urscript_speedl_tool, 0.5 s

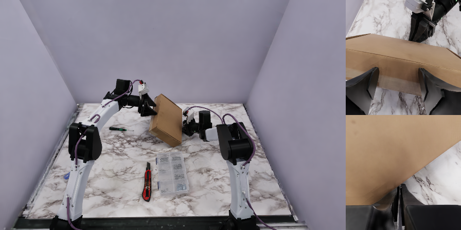R 71 798 664, -71 42 57, 63 0 78, 0. L -89 642 678, 96 25 13, 15 -5 -99, 61. Camera 816, 1 71 70, 100 -2 0

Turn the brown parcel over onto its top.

speedl(in_tool([0.005, 0.013, -0.003, -0.06, 0.03, -0.01]), a=5) # right
rq_move(255) # right
speedl(in_tool([-0.028, -0.039, -0.074, 0.09, -0.01, -0.03]), a=5) # left
rq_move(64) # left
